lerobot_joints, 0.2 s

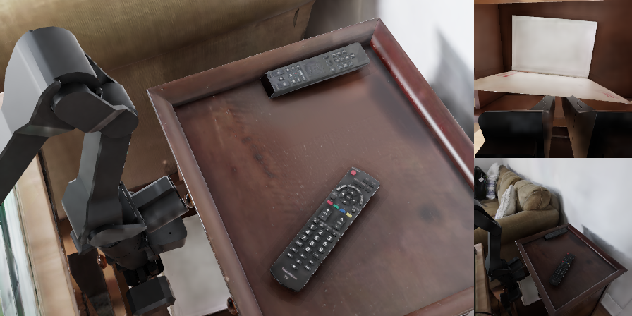R joints 9 134 25 30 -2 7, 223 40 126, 18 6 -98, 4 -100 -5, 8. Camera 236 -339 1013, 18 50 -85, 94 -34 0
{"j1.pos": 8.9, "j2.pos": 134.3, "j3.pos": 25.4, "j4.pos": 30.1, "j5.pos": -1.6, "j6.pos": 6.8, "grip.pos": 10}

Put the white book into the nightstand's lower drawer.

{"j1.pos": 8.4, "j2.pos": 138.4, "j3.pos": 25.8, "j4.pos": 37.3, "j5.pos": -1.3, "j6.pos": 6.2, "grip.pos": 11}
